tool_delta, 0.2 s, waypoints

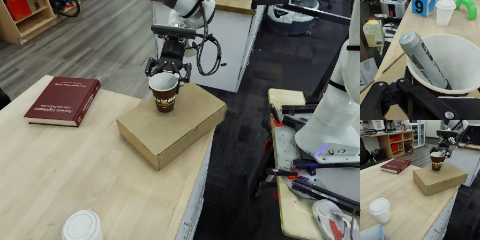R -52 470 572, -21 45 -87, -97 -2 22, 81. Camera 640, 0 73 69, 100 0 0

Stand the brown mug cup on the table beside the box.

R514494492501498502500
